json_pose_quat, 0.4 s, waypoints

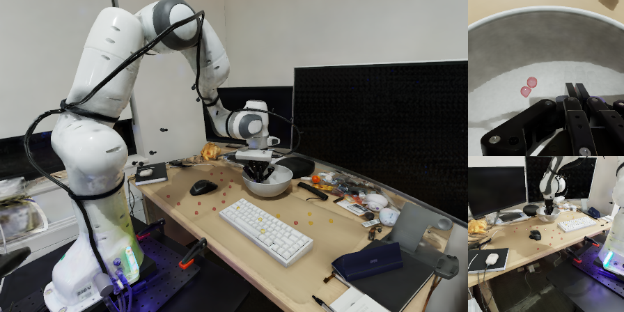R 565 -112 46, 0 -2 -100, -25 97 -2, 7. Camera -217 -560 503, 76 56 -34, 58 -81 -4
{"arm": {"position": [0.565, -0.112, 0.046], "rotation": [0.004, 0.125, -0.992, 0.011], "gripper": 0.007}}

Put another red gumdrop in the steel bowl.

{"arm": {"position": [0.567, -0.113, 0.044], "rotation": [-0.002, 0.130, -0.992, -0.004], "gripper": 0.000}}
